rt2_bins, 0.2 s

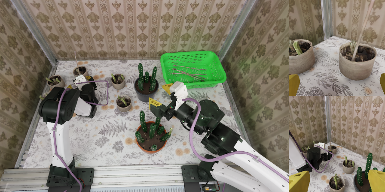R 222 -80 357, 71 70 -5, 70 -71 0, 69. L 488 338 85, 81 58 -9, 58 -81 1, 93. Camera -91 -12 840, 54 -3 -84, -3 -100 2

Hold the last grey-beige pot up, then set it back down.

0 128 128 128 128 128 128 62 137 122 128 128 126 126 0
